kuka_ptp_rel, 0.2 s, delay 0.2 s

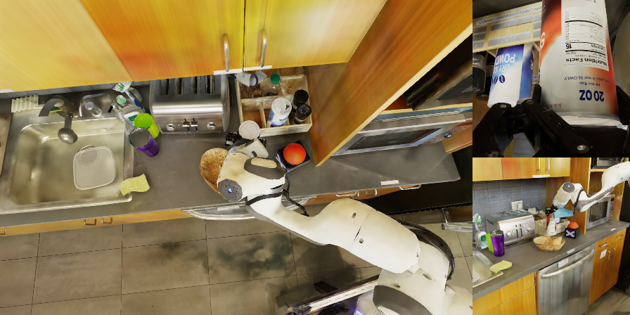R joints 16 35 19 -81 -67 121 96, 762 269 207, 63 -42 -66, 55 84 0, 70. Camera 435 425 1095, 28 -9 -96, -33 -95 -1

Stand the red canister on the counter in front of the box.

PTP_REL {A1 0.22, A2 0.70, A3 -0.43, A4 -0.25, A5 -0.56, A6 0.59, A7 0.94}
GRIP(29.8)
